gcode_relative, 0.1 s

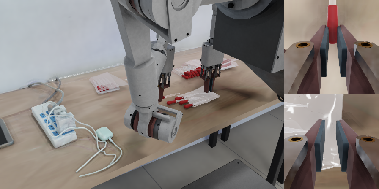R 315 -120 29, -1 1 -100, -2 -100 -1, 12. L 311 126 70, 1 5 -100, -99 -11 -1, 9. Camera -372 612 569, 74 -45 -50, -53 -85 -1

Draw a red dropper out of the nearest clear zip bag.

T1 G91 G1 X0.0 Y0.0 Z0.0 A0.0 B0.0 C0.0 S12.3
T2 G91 G1 X23.8 Y-3.2 Z-2.7 A0.2 B-1.1 C5.2 S3.0
